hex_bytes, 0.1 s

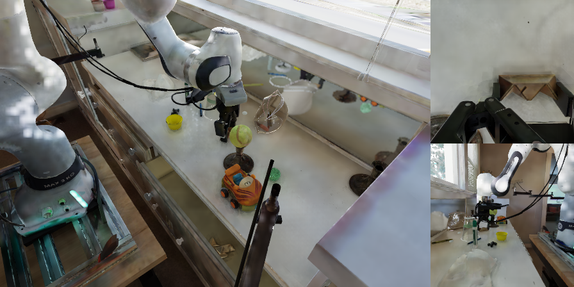R 45 575 657, 5 100 -1, 46 -1 89, 64. Camera 587, 0 69 73, 100 0 0

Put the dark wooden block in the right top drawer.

7E07DB752800800800B98
